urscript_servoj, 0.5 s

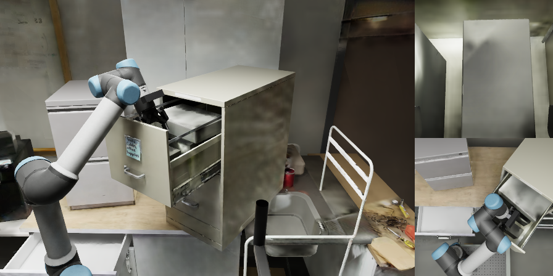R joints -229 -92 48 -55 -116 77, 288 -286 657, -23 -39 -89, -80 60 -5, 85. Camera -794 -475 1121, 92 0 -40, 0 -100 0
servoj([-3.9893, -1.5976, 0.8298, -0.9580, -2.0174, 1.3468])
rq_move(1)

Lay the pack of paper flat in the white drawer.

servoj([-3.9856, -1.6684, 1.0216, -0.9922, -1.9228, 1.3554])
